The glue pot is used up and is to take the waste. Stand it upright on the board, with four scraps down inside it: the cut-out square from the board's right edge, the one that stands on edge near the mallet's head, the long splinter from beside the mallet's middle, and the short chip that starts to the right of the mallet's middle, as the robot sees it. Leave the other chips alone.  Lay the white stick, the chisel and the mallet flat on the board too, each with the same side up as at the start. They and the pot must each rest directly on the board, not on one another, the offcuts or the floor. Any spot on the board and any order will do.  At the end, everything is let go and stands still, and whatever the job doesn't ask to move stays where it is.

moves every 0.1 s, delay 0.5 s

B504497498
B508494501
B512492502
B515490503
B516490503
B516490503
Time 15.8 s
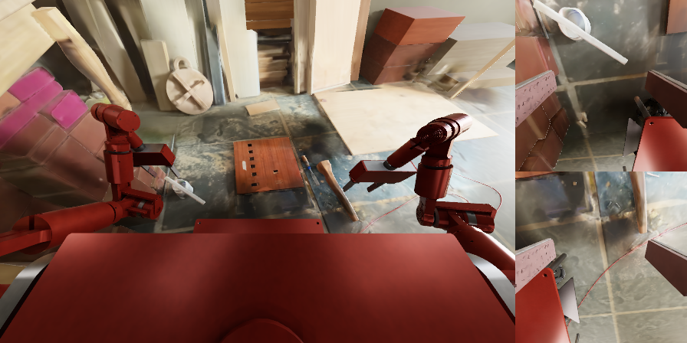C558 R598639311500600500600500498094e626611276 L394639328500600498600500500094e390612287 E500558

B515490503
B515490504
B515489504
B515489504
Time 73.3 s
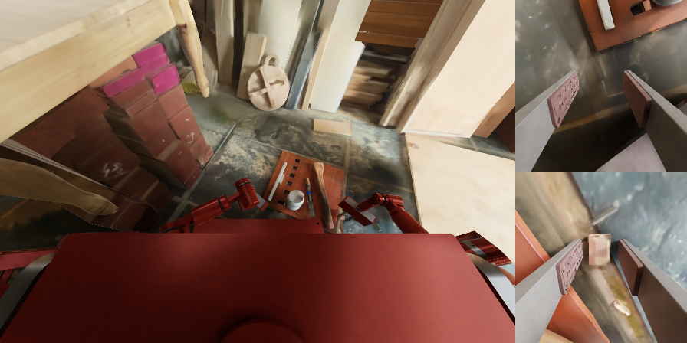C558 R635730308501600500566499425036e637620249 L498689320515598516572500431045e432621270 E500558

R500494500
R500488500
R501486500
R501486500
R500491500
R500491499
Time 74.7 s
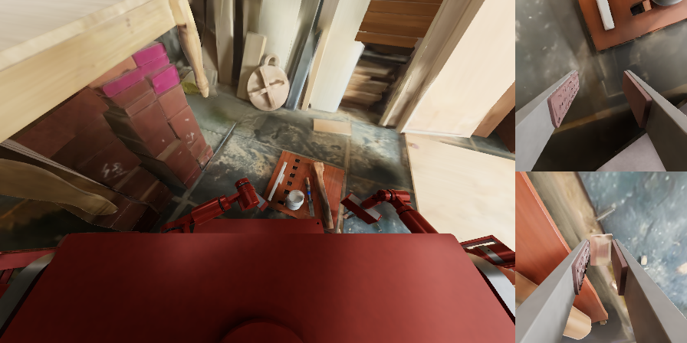C558 R634721312501600500567499426021e642619250 L498690324515598516573500431045e433622273 E500558

R488496509500499501490e495502508
R461484532500496502490e482504530
R432465557499493503490e467503554
R416446570500491502490e455497569
R418433569501490500490e453487570
R436436553501491498490e459481558
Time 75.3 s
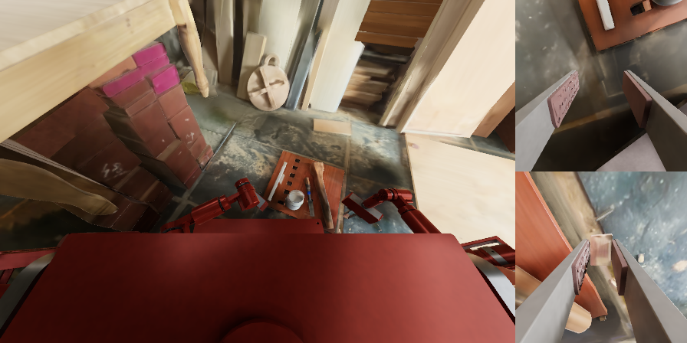C558 R634719312501600500567499426021e643619250 L498690324515598516573500431045e433622273 E500558

R460454534502494498490e473484537
R484481513e490493513
R497497503
hold
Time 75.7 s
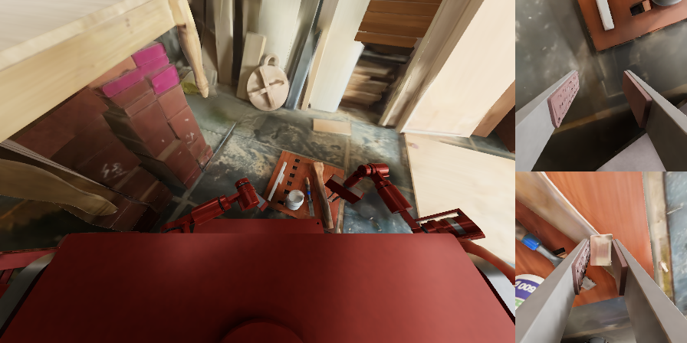C558 R610705332498600499573500431021e630619270 L498690324515598516573500431045e432622273 E500558

hold
hold
hold
R478505493500499500490e488505499
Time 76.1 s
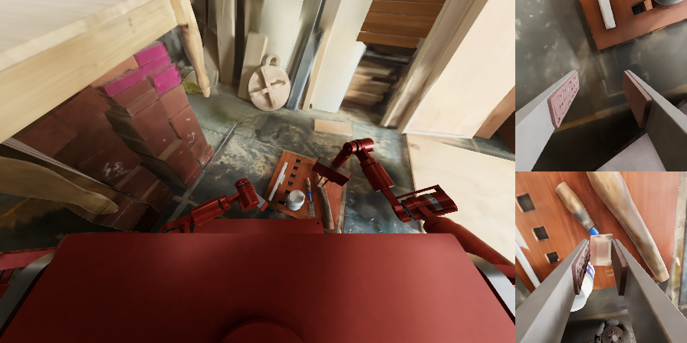C558 R591685344500600500578500438021e618612283 L498689320515598516572500431045e432621270 E500558

R430513478500495499490e461513497
R396515465500491500490e442516494
R413509468500492501490e451512493
R461502485500496501490e478504496
R493500497
hold
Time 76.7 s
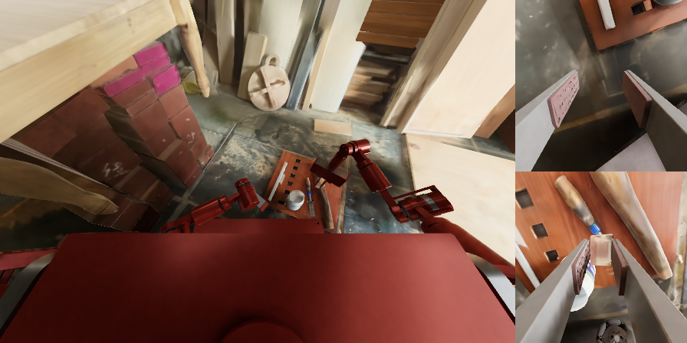C558 R584687342501600500579499439021e614614282 L498689320515598516572500431045e432621270 E500558

hold
hold
R499506501e498500500
R498521502e495501498
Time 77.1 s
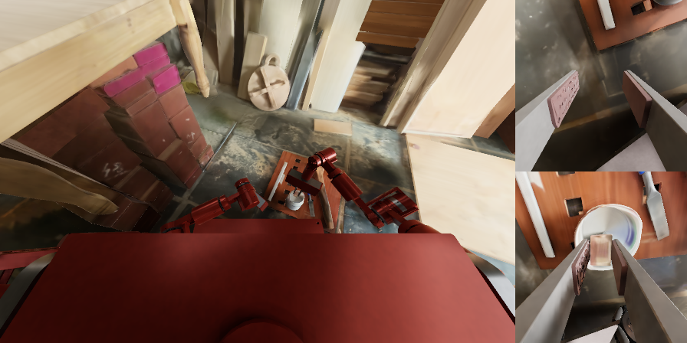C558 R556691332500600500584500446021e599618281 L498689320515598516573500431045e432621270 E500558

R498537501e491503496
R500548499e489504494
R503550497e489504494
R505542496e491503495
R504526496e494502497
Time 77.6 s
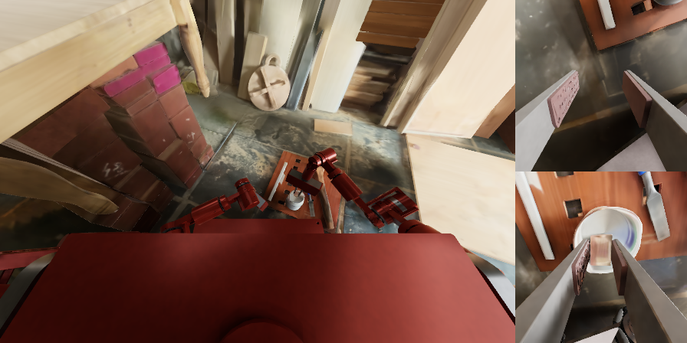C558 R556693333500600500584500445021e598618280 L498689320515598516573500431045e432621270 E500558

R502510498e497501499
hold
hold
hold
